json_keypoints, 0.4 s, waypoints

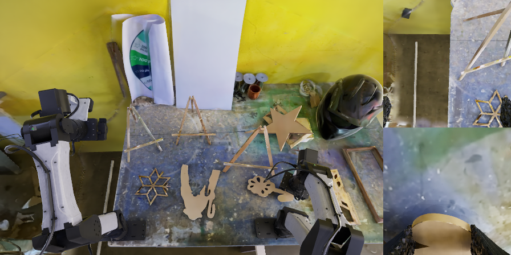R 138 -362 33, 5 -6 -100, -52 -86 2, 48. L 276 358 312, 50 1 -87, 0 -100 -1, 94. Camera -101 25 955, 51 0 -86, -2 -100 -1
{"right": {"points": [131.9, -354.7, 152.9, 156.0, -332.8, 32.4, 120.8, -391.3, 34.1]}, "left": {"points": [216.0, 356.7, 415.8, 276.0, 300.7, 311.3, 275.7, 414.7, 312.2]}}

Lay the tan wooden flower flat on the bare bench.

{"right": {"points": [123.1, -351.1, 134.2, 136.2, -327.6, 14.1, 108.6, -374.6, 14.3]}, "left": {"points": [216.0, 356.7, 415.8, 276.0, 300.7, 311.4, 275.7, 414.7, 312.3]}}
